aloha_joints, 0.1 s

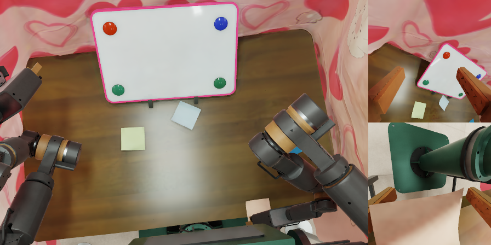R joints 3 126 69 132 -57 -64 -109, 60 -197 -3, -17 43 -89, -2 90 44, 72. L joints -143 -99 111 -139 -6 143 -58, 480 346 372, 73 -19 -65, 21 -84 49, 53. Camera 199 24 1132, 17 -2 -98, -11 -99 0
[-2.502, -1.727, 1.941, -2.433, -0.113, 2.494, -1.005, 0.73, 0.050, 2.199, 1.208, 2.298, -0.991, -1.120, -1.905, 1.00]

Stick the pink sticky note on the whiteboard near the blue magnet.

[-2.502, -1.727, 1.941, -2.433, -0.113, 2.494, -1.005, 0.72, 0.117, 2.229, 1.267, 2.298, -0.972, -1.022, -1.849, 0.99]
